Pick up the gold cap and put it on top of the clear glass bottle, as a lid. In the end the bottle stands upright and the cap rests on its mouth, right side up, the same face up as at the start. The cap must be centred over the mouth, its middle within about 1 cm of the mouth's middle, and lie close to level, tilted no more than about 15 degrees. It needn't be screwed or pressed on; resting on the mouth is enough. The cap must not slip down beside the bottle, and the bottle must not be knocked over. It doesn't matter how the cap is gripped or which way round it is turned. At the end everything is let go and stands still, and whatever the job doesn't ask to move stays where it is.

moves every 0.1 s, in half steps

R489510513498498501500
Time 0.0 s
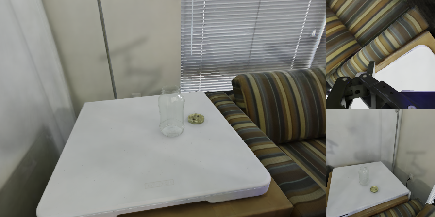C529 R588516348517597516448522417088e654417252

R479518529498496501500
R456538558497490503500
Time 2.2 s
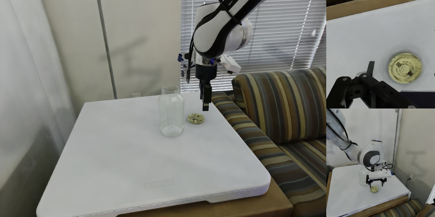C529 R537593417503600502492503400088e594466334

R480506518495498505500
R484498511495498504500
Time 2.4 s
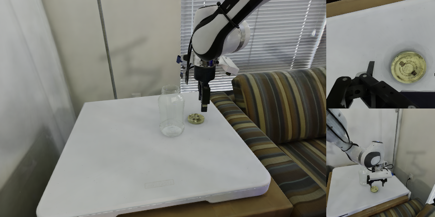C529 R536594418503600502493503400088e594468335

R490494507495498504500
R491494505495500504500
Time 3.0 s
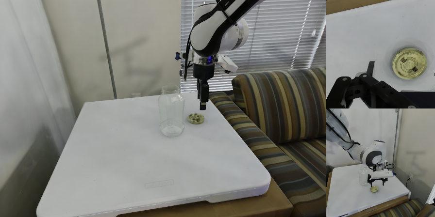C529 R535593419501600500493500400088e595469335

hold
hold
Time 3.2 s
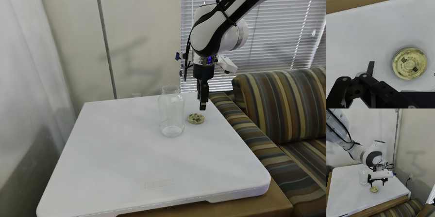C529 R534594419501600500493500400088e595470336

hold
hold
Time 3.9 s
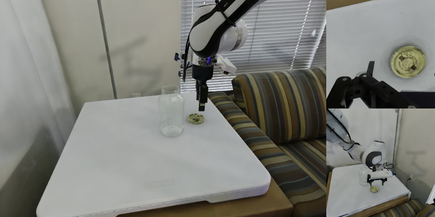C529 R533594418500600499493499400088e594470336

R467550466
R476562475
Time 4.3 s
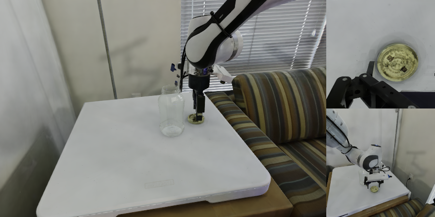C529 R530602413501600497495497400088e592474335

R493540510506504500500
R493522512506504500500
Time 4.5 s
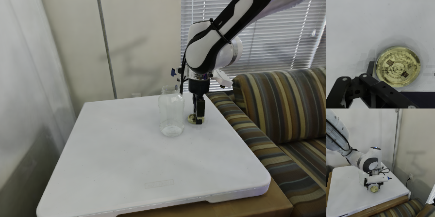C529 R530605412501600497495497400088e591476336

R491510513506504500500
R493504512506504500500
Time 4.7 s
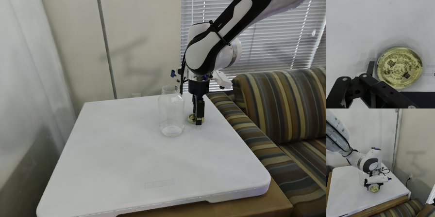C529 R530606413501600497495497400088e591477336

R494502510506504500500
R496502507506504500500
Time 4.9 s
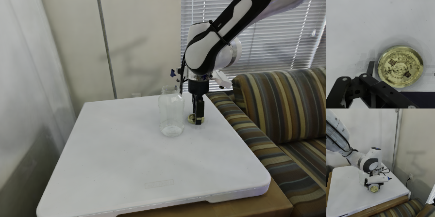C529 R530606413501600498495498400088e591477336

R496504507506504500500
R498504507506504500500
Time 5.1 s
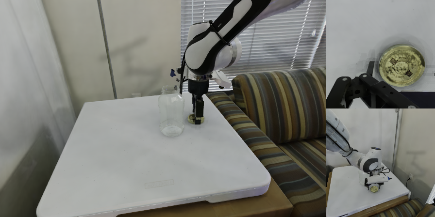C529 R529606414500600499494499400088e591477336

R499504504
hold
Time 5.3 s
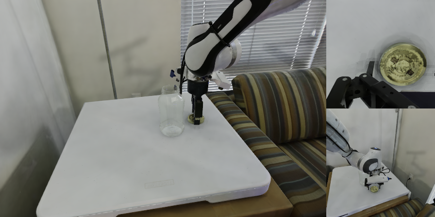C529 R529606414500600499493499400088e591478336

R504500501
R506498500
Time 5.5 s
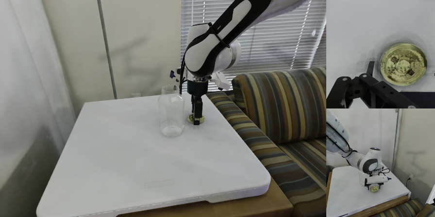C529 R529606414500600500493500400088e591478336

R506498500
R506498498
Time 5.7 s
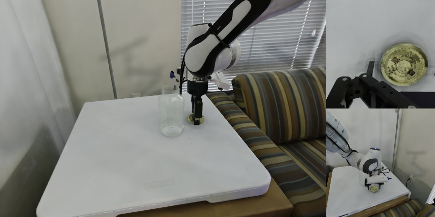C529 R529606414500600500493500400088e591478336

R506498498
R503498497
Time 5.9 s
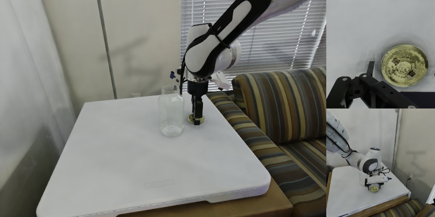C529 R529606414501600501493501400088e591478336

R503498497
R501496498
R501496498
R501496498
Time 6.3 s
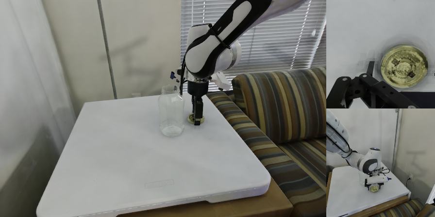C529 R529607414501600501493501400088e591478336

R501496498500500500460
R501496498500500500460
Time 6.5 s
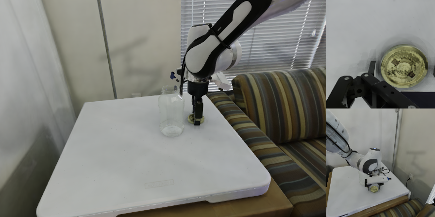C529 R529607414501600501493501400079e591478336

R501496498498500501460
R499496498498500499460
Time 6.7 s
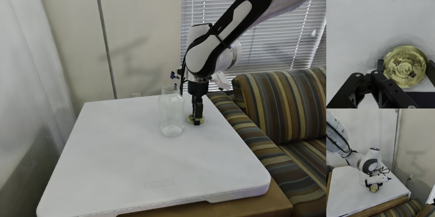C529 R529606414501600501493501400065e591477335

R499498498498500499460
R501498498498500499460
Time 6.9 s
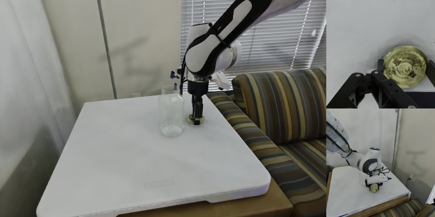C529 R529606414501600501493501400065e591477335

R501500498498500499460
hold
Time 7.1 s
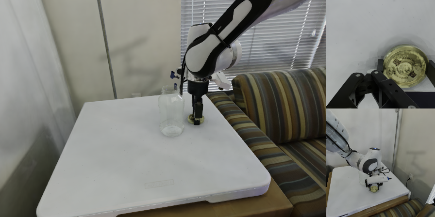C529 R529606414501600501493501400065e591477335

hold
hold
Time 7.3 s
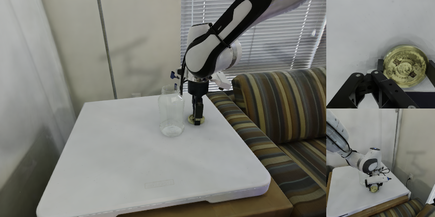C529 R530606414501600500493500400065e591477335

hold
R499484504
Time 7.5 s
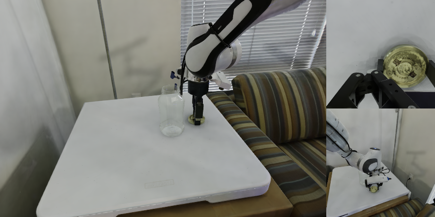C529 R530606414502600500493500400065e591477335

R500470506
R504438507
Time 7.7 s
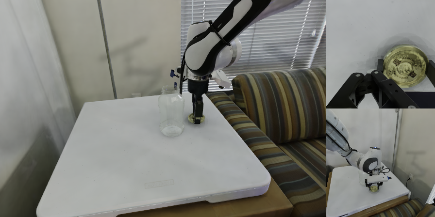C529 R529604414501600500493500400065e591476335

R508410508
R512376507
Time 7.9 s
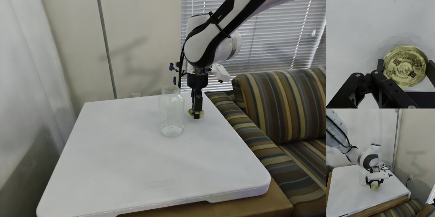C529 R529598416501600500493500400065e592472335

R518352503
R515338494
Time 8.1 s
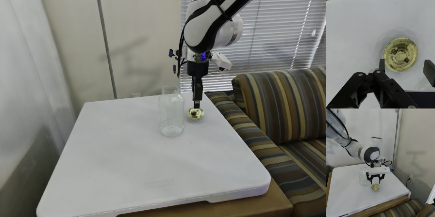C529 R529587417502600501493501400056e593466333

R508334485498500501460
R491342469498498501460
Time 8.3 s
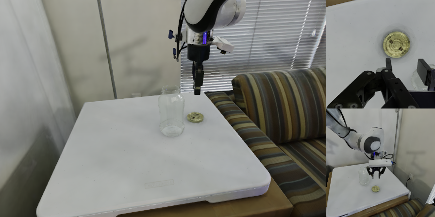C529 R529573417502600501493501400038e595459331

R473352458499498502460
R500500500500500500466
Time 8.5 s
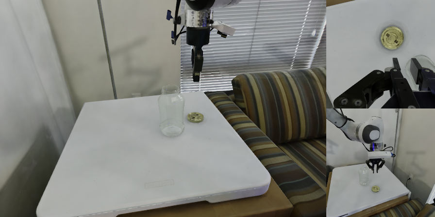C529 R527562416501600501493501400018e596454328

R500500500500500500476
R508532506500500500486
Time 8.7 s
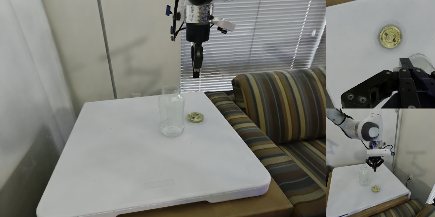C529 R528561415502600500493500400002e596453327

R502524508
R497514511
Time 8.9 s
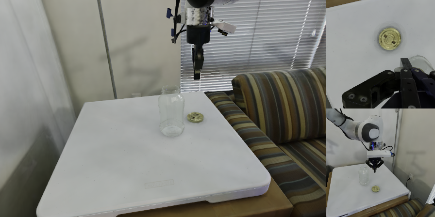C529 R528562415502600500493500400000e596453328

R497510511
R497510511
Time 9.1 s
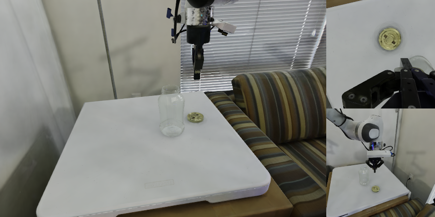C529 R528562415502600500493500400000e596453328

R497528511503500503540
R497544511501500504540
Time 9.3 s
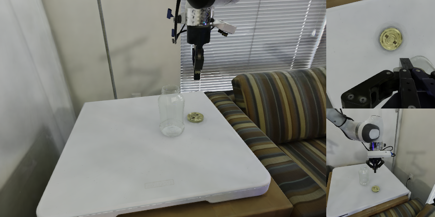C529 R529563415502600500492500400007e596454328

R498578509501500502540
R498604507501498502540
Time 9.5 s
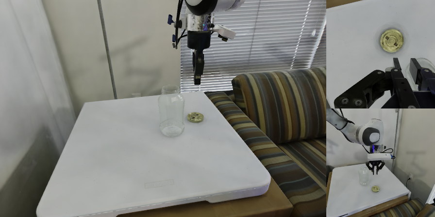C529 R529568416502600500492500400027e596456329

R498622507501498504540
R496628509501498504540
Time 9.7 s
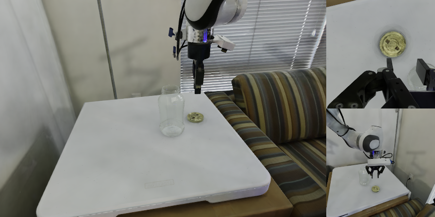C529 R529577415502600500492500400046e595460331

R496614509501498504540
R495594512501498504537
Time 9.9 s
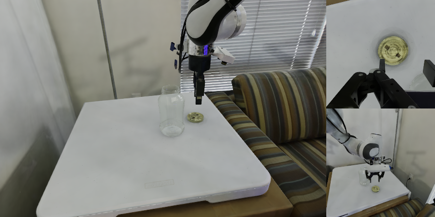C529 R530587415502600500492500400065e594464333

R490564515503498503528
R488544516503498503518
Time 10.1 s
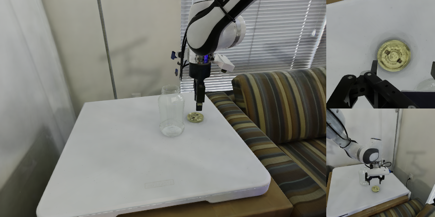C529 R531592415502600500492500400084e593467334

R486522516503498503509
R487510514
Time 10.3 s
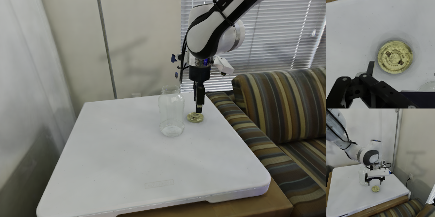C529 R530594415501600500492500400088e593469334

R487504514
R489502512
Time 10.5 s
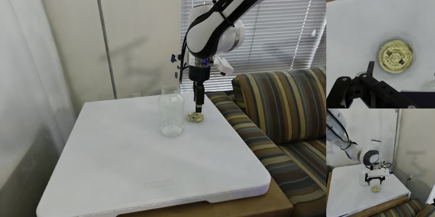C529 R530594415501600501492501400088e593469334

R491502511
R490504509
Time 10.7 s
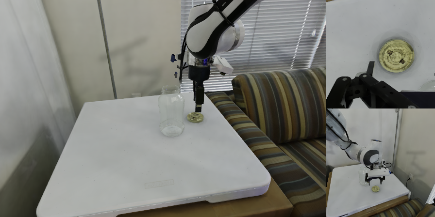C529 R530593416501600501492501400088e593469334

R492504508
R493504506
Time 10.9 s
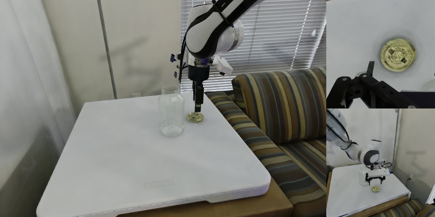C529 R530594417501600501492501400088e593470334

R495504504
R496502501
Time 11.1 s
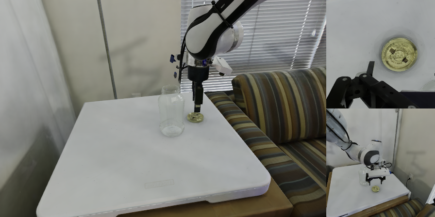C529 R529594417501600501492501400088e593470335

hold
hold
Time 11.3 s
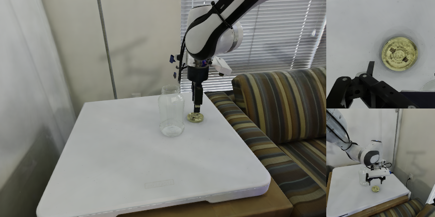C529 R529594417500600501492501400088e593471335

hold
hold
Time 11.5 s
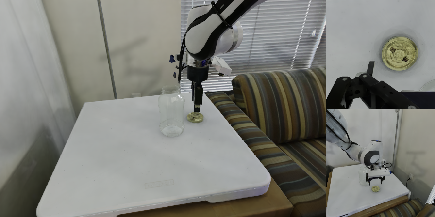C529 R529594417500600501493501400088e593471335

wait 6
R501512496
R503524495
R503542495
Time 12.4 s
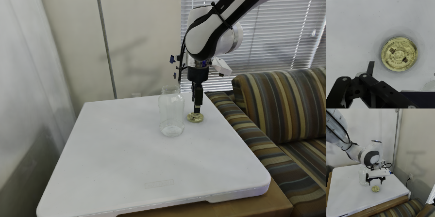C529 R529595417500600501493501400088e593471335

R501556498
R500560500
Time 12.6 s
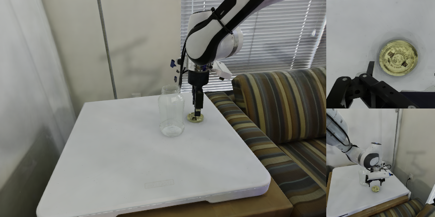C529 R530599416500600501493501400088e592473335

R499556502
R496542507
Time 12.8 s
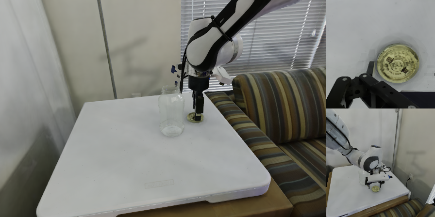C529 R530603415501600500493500400088e592475336

R494530510
R494516510
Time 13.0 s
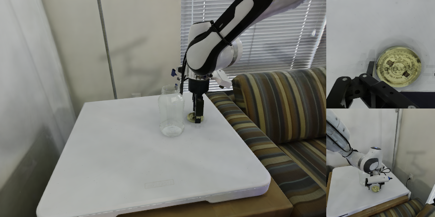C529 R530605415500600500492500400088e592477336

R494508510
R494504508
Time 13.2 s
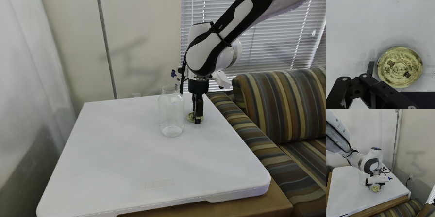C529 R530606416500600500492501400088e592478336

R496502507
R497504505
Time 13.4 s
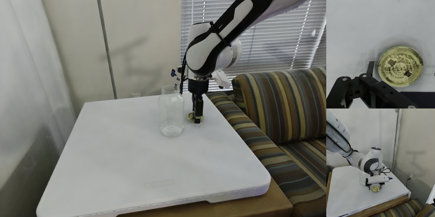C529 R529605416500600501492501400088e592478336

R497504505
R497504505
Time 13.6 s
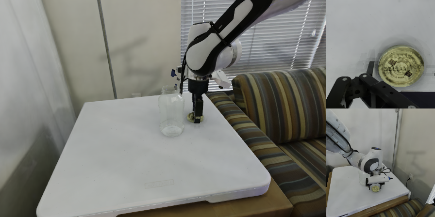C529 R529606416500600501493501400088e592478336

R497504503
hold
